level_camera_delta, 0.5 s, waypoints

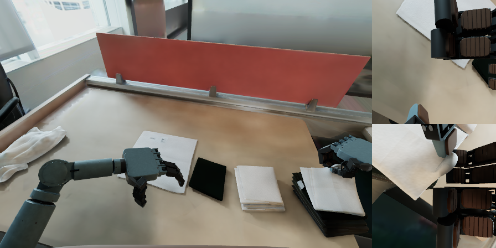R 538 540 392, 1 99 -11, 0 -11 -99, 4, tips -71 -84 96, -68 -96 101, -44 -101 95, -14 -82 61, 5 -92 54. L -93 544 297, -19 96 -19, 68 27 68, 124, tips -81 55 119, -109 193 102, -83 205 98, -12 83 61, 8 92 53. Base. Camera 677, 1 65 76, 100 -2 0

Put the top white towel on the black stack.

R501529509500500501499t500500500i500499500m500500500r500500500l500500500 L500500500500500500501t501500500i500500500m500499500r500500500l500500501
